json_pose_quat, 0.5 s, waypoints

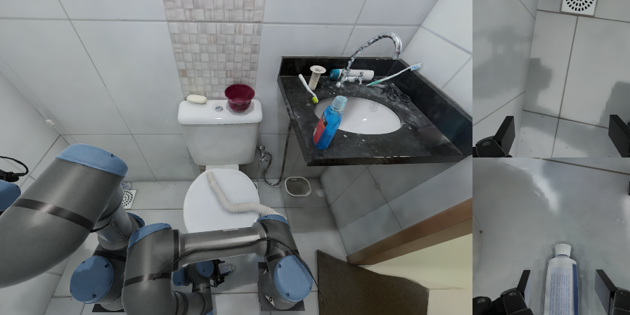R 107 -75 51, 21 -65 -73, -95 -31 0, 63. L 213 666 583, 10 14 -99, 19 -97 -12, 88. Camera -76 -115 1300, 62 -2 -78, -1 -100 2
{"right": {"position": [0.107, -0.075, 0.051], "rotation": [0.216, 0.754, -0.545, 0.296], "gripper": 0.063}, "left": {"position": [0.213, 0.666, 0.583], "rotation": [0.066, -0.992, -0.092, -0.055], "gripper": 0.088}}

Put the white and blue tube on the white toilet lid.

{"right": {"position": [0.109, -0.084, 0.024], "rotation": [0.216, 0.755, -0.545, 0.296]}}
